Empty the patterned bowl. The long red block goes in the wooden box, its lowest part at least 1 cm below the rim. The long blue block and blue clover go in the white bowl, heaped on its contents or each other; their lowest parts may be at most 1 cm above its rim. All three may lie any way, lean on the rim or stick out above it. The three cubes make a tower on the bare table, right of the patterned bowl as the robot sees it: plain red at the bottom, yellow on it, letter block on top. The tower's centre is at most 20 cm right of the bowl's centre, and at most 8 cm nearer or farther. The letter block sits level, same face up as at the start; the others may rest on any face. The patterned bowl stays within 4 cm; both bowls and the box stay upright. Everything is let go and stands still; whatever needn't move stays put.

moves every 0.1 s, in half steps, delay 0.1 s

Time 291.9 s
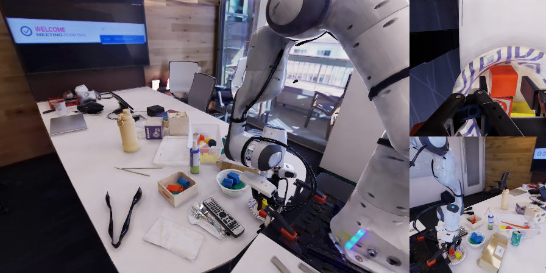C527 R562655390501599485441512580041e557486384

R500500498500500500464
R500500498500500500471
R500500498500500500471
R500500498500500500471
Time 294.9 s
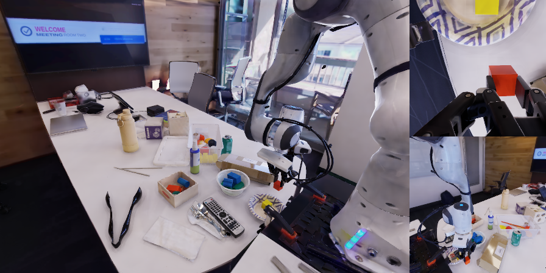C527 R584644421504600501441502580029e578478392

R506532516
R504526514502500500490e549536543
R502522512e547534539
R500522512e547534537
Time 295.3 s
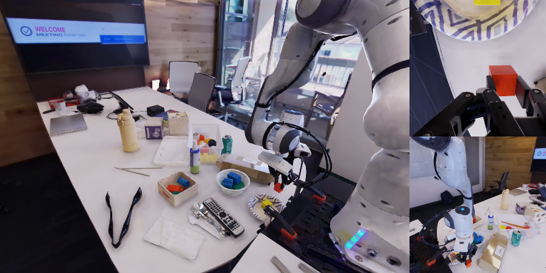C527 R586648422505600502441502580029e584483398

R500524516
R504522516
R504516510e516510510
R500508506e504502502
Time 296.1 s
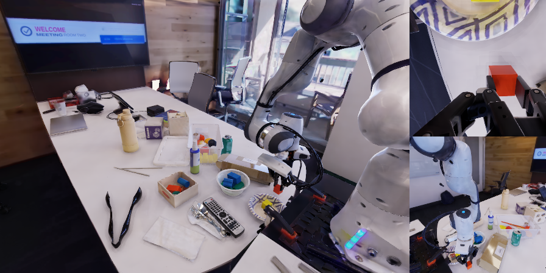C527 R586651423504600502441501581029e589487403

hold
hold
R506500498
R506500496
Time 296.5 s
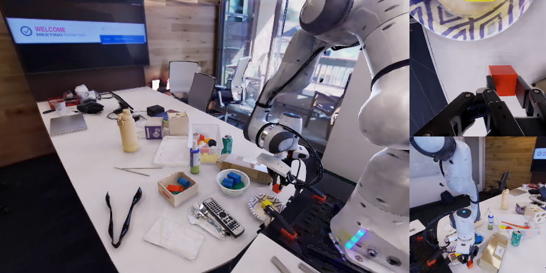C527 R586651424504600502440500580029e589487403

R504500496
R502500496
R502500496
R500498496
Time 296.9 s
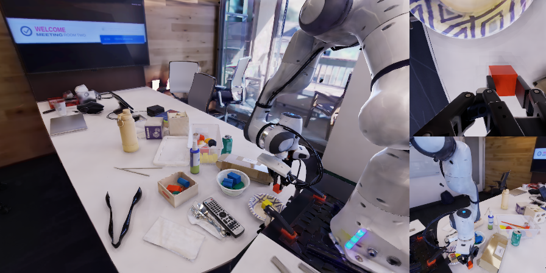C527 R586651424504600502441501581029e589488403

hold
hold
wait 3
R498512500e538520519
R498526500e543534527
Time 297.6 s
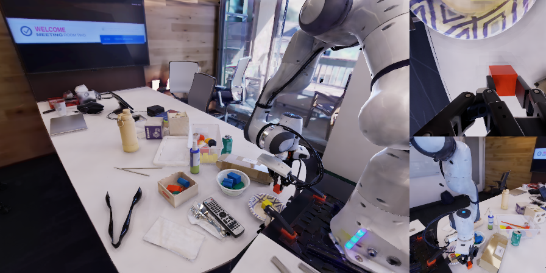C527 R586651424505600502441501580029e589488403

R498532500
R500536498
R500528500
R496520504
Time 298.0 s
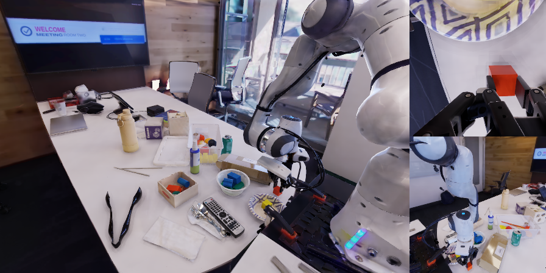C527 R587654423505600502440501580029e592491405

R494514510
R494510512e504508504
R494508512e504506504
R496508510
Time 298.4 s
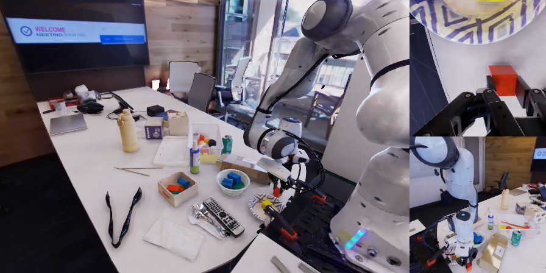C527 R586655423505600502440501580029e593492406

R498508506
R500508504
R500506504502500502516
R502504502502500500516
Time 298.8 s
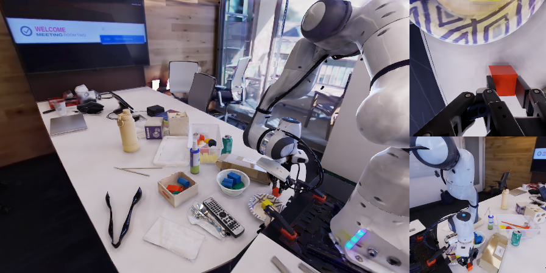C527 R586656424505600502440501580029e594493407

R502500500502500500516e500498498
R500498496500500500509e490494496
R498496494
R500494490
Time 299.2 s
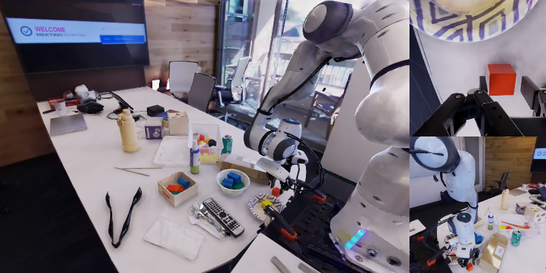C527 R586657425504600503441499581045e595494408

R500494492
R502494494
R502492498
R502492502
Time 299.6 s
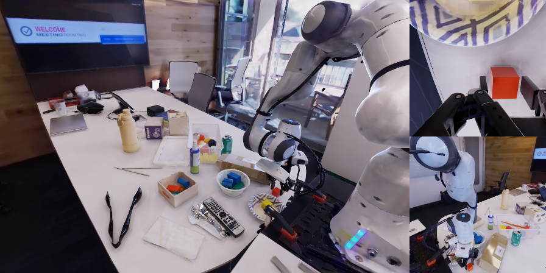C527 R586657423505600503441500580045e594494407

R500492502
R500494502
R498474500498498502500
R496452498498496502500
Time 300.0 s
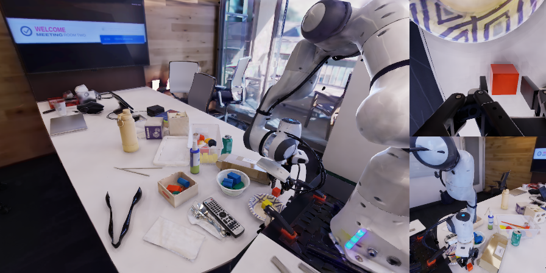C527 R586656424505600503440500580045e592492406

R496442498494480502500
R492440498492464502500
R486444498492452502500
R480452492490448502500
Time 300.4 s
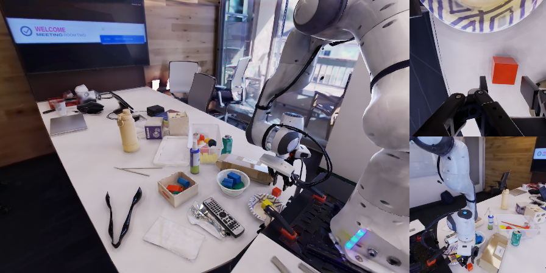C527 R587650424504600500433502574045e582484399

R480468480488444502500
R487480476488444502500
R487488474488446502500
R485492476488444502500
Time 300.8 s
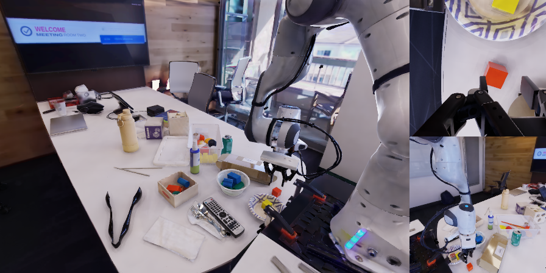C527 R583644422504600496416505554045e572478389

R480494478488442502500
R476494479488442502500
R472494479488442502500
R472494481490442504500
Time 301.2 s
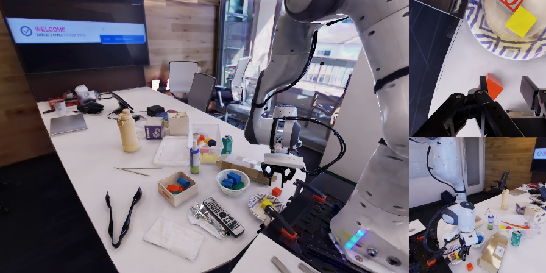C527 R580643417505599490405508529045e569476385

R474494481490442504500
R474494483490442504500
R476494483488442504500
R474496485488442504500
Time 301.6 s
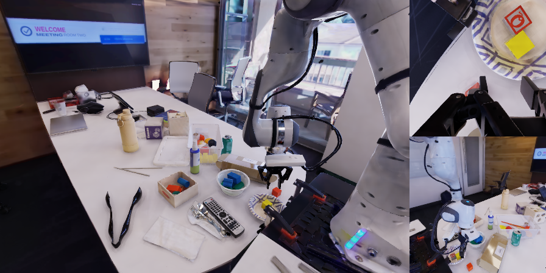C527 R576643413508599486400508502045e567475382

R472496485490442504500
R472498485490442504500
R474498487490444504500
R476500491490450504500
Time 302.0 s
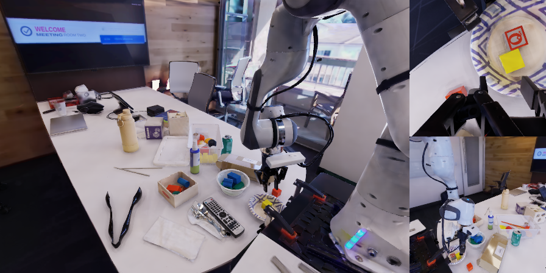C527 R572642409511598482404507474045e564474379

R480500496492456504500
R486500504496470504500
R488502506496472504500
R488502504496472504500
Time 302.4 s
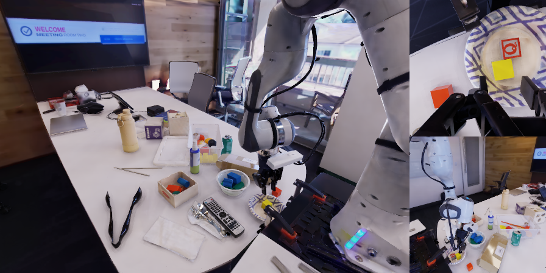C527 R569642406514597480410505457045e563473377

R486502502494468504500
R484502502494468504500
R486502506496476504500
R488502510498484504500
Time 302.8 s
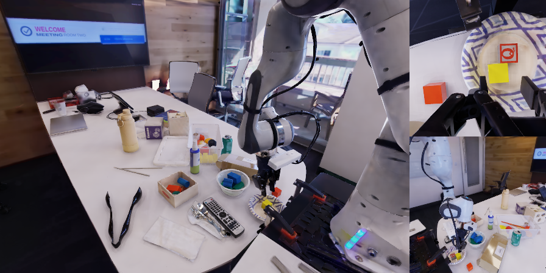C527 R568642404517596479416503446045e562473376

R492502514500490504500
R494502516500492502500
R494502516500494502500
R494502516500494502500
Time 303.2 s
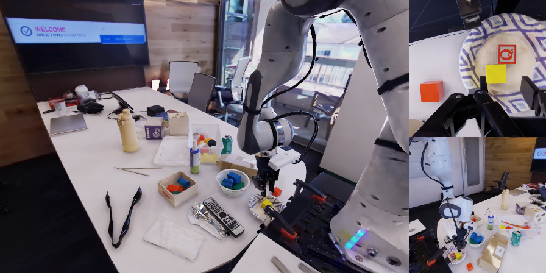C527 R567642404517596479417502444045e562473376

R492502514500494504500
R492502514
R494502510
R498504506
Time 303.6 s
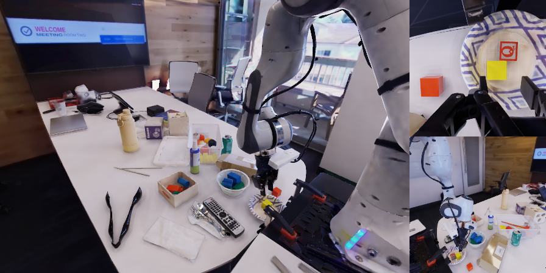C527 R567642405517597480419502441045e562473376

R500504502
R502504500
R500504500
R498504498
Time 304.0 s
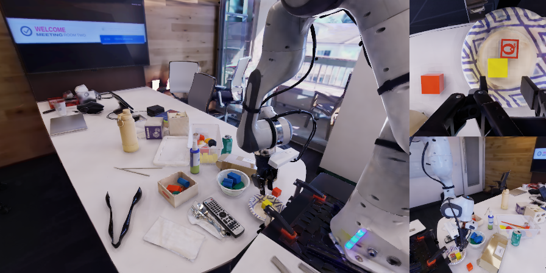C527 R567642406516597480419501441045e562473376

R498504498
R496504498
R498504498
R498504498
